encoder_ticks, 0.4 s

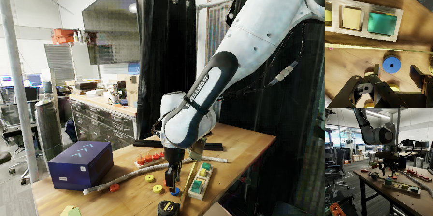R joints 1 6 7 -142 0 149 -20, 472 68 37, 0 0 -100, -46 89 0, 54. Camera 93 461 471, 71 -65 -25, -68 -73 -5
2061,2118,2127,428,2052,3740,1825,54

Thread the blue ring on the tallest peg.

2061,2161,2125,436,2044,3775,1830,53
